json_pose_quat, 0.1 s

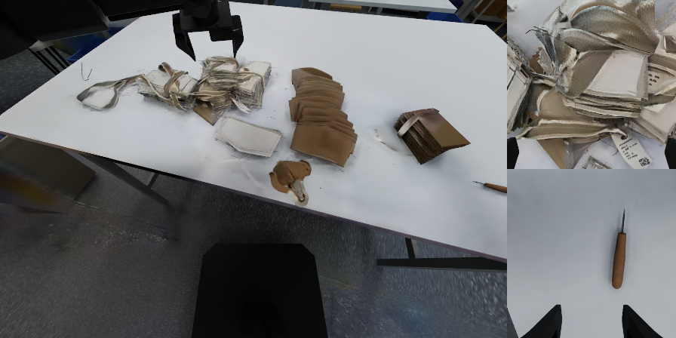R 333 -533 107, 1 1 -100, 94 -33 0, 40. L 679 129 143, 34 5 -94, 16 -99 0, 100. Base. Camera 217 25 354, 50 0 -87, 0 -100 0
{"right": {"position": [0.333, -0.533, 0.107], "rotation": [0.003, -0.816, -0.578, -0.007], "gripper": 0.040}, "left": {"position": [0.679, 0.129, 0.143], "rotation": [0.013, -0.982, -0.080, -0.172], "gripper": 0.100}, "base": [0.000, 0.000, 0.000]}

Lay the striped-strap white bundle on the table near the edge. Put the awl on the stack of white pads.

{"right": {"position": [0.333, -0.533, 0.108], "rotation": [0.003, -0.815, -0.579, -0.007]}, "left": {"gripper": 0.099}, "base": [0.009, -0.004, 0.004]}
